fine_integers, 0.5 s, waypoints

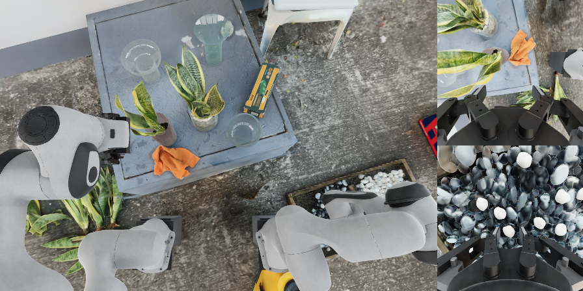R 94 -651 75, 0 0 -100, -100 7 0, 38. L 325 278 721, 20 2 -98, -98 -1 -20, 85. Camera 127 -37 1394, 26 2 -97, -1 -100 -2
9389,-65118,7500,21383,-22932,14,3808,32535,27773,72061,-21185,20907,-1922,8494

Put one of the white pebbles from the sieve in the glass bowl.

9437,-64943,7862,21397,-22975,-14,3784,32533,27769,72059,-21185,20908,-1922,8496
